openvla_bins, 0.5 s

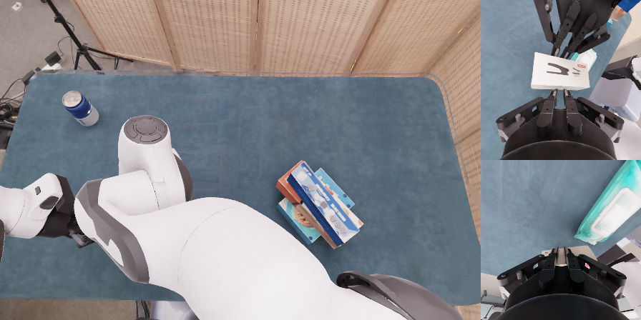R -254 112 757, -31 50 81, 49 81 -31, 14. L -332 167 730, 50 34 80, 58 55 -60, 14. Camera 864, 0 -35 -94

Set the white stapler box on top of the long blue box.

217 112 108 128 128 129 42 217 111 108 128 128 130 43
